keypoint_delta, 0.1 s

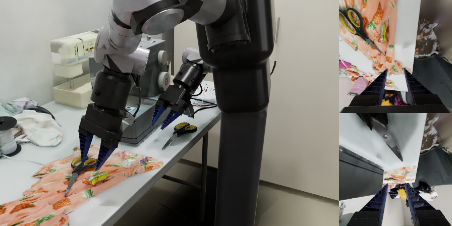R -37 504 1083, -50 70 -51, 67 -6 -74, 48. L -197 465 777, -27 95 -15, 80 13 -59, 49. Camera 586, 0 39 92, 100 0 0

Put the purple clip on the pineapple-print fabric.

done
